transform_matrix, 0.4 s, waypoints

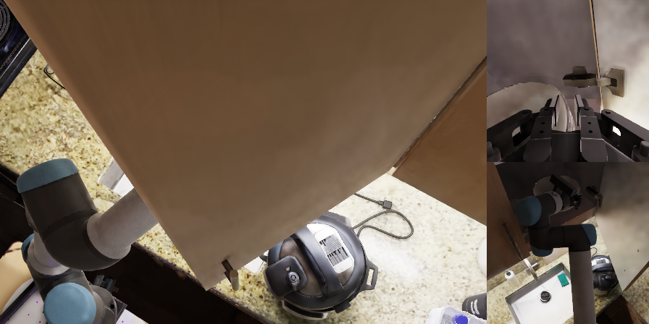R 582 -354 912, 33 -87 -37, -94 -25 -24, 20. Camera 131 -411 1825, 26 15 -95, 51 -86 0
matrix: -0.117 -0.937 0.328 0.582 -0.423 -0.252 -0.870 -0.354 0.899 -0.241 -0.367 0.912; gripper: 0.020

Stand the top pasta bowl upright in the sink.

matrix: -0.106 -0.942 0.320 0.585 -0.477 -0.234 -0.847 -0.352 0.872 -0.242 -0.424 0.896
